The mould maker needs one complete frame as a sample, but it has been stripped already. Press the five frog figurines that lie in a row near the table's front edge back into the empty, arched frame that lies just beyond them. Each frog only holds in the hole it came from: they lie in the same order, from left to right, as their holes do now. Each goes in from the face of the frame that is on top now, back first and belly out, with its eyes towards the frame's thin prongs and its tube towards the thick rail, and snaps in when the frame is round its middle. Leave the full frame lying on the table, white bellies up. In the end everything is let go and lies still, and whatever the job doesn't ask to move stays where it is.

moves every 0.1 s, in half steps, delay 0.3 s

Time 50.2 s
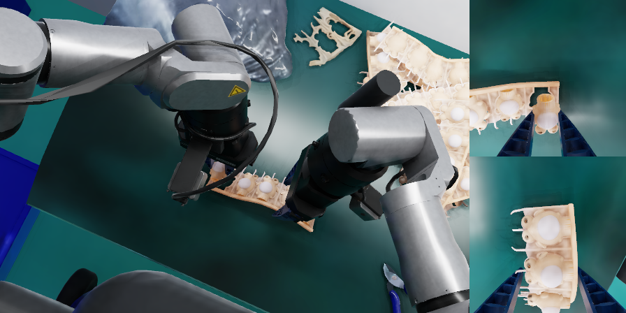C581 R518760272464591480468468411056e555674226 L495758284502593463409516537023e442656292

R498502504
R498502504
R498502504
R498502504
R498502504
R498502504
R498502504
R498502504 L504514492496504498490
R498502504 L510526486491506497490
R498502504 L506526487493502500490
R498502504 L503518493
R498502504 L501512494
R498502504 L501512494
R498502504 L501512497
R498502504 L501512494
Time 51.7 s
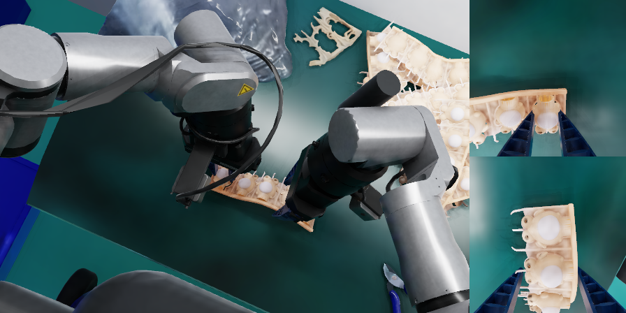C581 R518760272464591480468468411056e555674226 L496762282502591459409519538023e445659289

R498502504 L501508494
R498502504 L501504497
R498502504 L500502500
R498502504 L500500500
R498502504
